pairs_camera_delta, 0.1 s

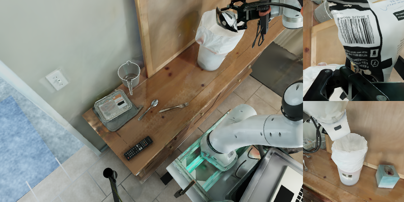R 334 -388 907, -91 8 42, -32 -77 -55, 71. Camera 1073, -2 -45 -89

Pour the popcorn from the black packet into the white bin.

position x=-20 y=+44 z=-24 rotation rx=+4.5 ry=+0.4 rz=-9.2 grip=-39
